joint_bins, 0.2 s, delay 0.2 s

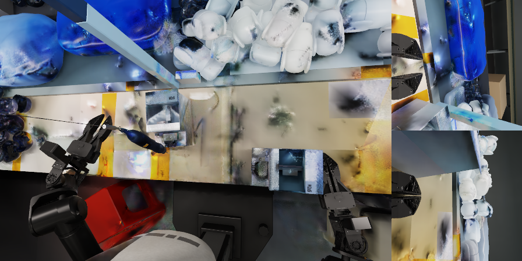R joints 40 -32 -1 -77 -41 -43 24, 281 -417 27, 96 17 -22, 16 -98 -7, 0. L joints 26 0 23 -145 -5 51 -37, 400 308 173, 86 -18 -48, -21 -98 -1, 23. Camera 309 -210 849, 7 27 -96, 2 -96 -27

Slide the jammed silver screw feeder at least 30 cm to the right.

128 128 128 128 128 128 128 0 130 127 121 142 130 107 138 51
